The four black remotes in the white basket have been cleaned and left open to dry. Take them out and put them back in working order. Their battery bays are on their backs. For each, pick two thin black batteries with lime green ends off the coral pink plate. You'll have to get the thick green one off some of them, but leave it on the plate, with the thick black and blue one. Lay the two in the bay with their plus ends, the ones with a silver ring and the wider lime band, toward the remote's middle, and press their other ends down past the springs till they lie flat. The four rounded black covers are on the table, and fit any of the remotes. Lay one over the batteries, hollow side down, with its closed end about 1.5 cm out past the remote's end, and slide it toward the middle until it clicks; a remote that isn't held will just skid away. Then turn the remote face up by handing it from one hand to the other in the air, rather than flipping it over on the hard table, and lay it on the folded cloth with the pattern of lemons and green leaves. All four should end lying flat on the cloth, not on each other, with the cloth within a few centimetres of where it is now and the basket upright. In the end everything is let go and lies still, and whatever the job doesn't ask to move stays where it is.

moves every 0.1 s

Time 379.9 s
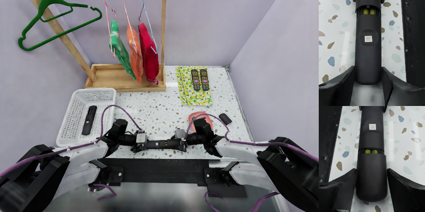C562 R513671282409542495494499600051 L482673282589546499503491400046

R504506497498501497490
R504506497498501497490
R504506497498501498490
R504506496498501498490
R505505495498501498490
R505504495498501498490
R506504494498501498490
R506504494498501498490
R506504494498501498490
R505504494498501498490
R505504494498501498490
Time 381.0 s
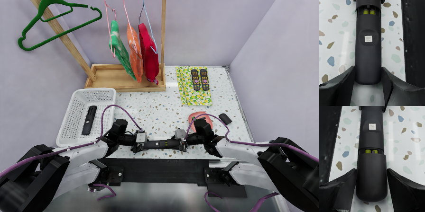C562 R513671282409542496495499600051 L482673282589545499504489401046

R505505494498501498490
R504503495
R502503496
R502502496
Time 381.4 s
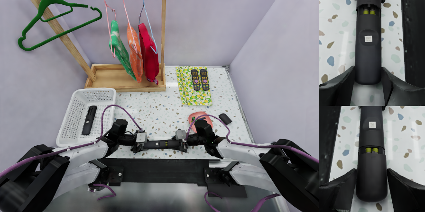C562 R514671282409542497496498600050 L482673281589545499504489401046

R501503496
R501502497
R501502497
R502502497
R502502497
R501502497
R501502497
R501502497
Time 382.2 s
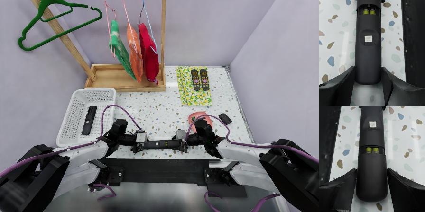C562 R514671282410543497496498600050 L482673282589545499504490401046

R501502498
R501502498
R501502499
R501502499
